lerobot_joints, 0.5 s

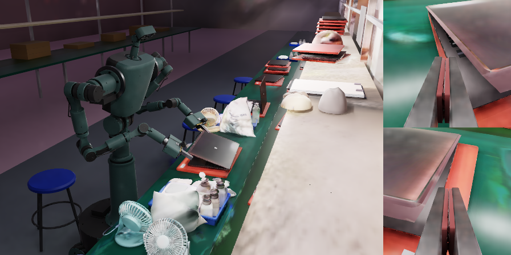R joints 104 -102 37 98 -44 -59 -141, 384 -101 78, 81 22 -55, 28 -96 1, 0. L joints -65 -106 127 -142 29 50 6, 360 277 76, 81 -22 -54, -25 -97 3, 0. Camera 965 -1677 853, -32 88 -34, 94 34 0
{"right_j1.pos": 104.4, "right_j2.pos": -102.2, "right_j3.pos": 37.3, "right_j4.pos": 98.2, "right_j5.pos": -43.9, "right_j6.pos": -59.3, "right_j7.pos": -141.3, "right_grip.pos": 0, "left_j1.pos": -64.6, "left_j2.pos": -105.6, "left_j3.pos": 126.8, "left_j4.pos": -142.0, "left_j5.pos": 28.7, "left_j6.pos": 50.3, "left_j7.pos": 6.2, "left_grip.pos": 0}

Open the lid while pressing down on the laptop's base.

{"right_j1.pos": 103.6, "right_j2.pos": -105.4, "right_j3.pos": 35.7, "right_j4.pos": 90.0, "right_j5.pos": -50.2, "right_j6.pos": -57.4, "right_j7.pos": -135.1, "right_grip.pos": 0, "left_j1.pos": -61.2, "left_j2.pos": -111.3, "left_j3.pos": 129.3, "left_j4.pos": -135.5, "left_j5.pos": 34.6, "left_j6.pos": 44.4, "left_j7.pos": 6.4, "left_grip.pos": 0}
